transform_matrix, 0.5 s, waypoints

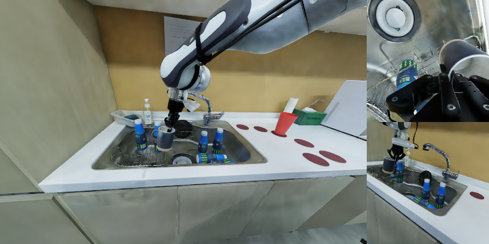R 589 385 104, -5 21 -98, -88 45 14, 6. Camera 122 382 379, 89 -13 -43, -12 -99 5
matrix: -0.470 -0.881 -0.052 0.589 -0.868 0.451 0.208 0.385 -0.160 0.143 -0.977 0.104; gripper: 0.006

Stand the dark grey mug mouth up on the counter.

matrix: -0.114 -0.985 -0.128 0.546 -0.976 0.087 0.199 0.179 -0.185 0.148 -0.971 0.149; gripper: 0.000
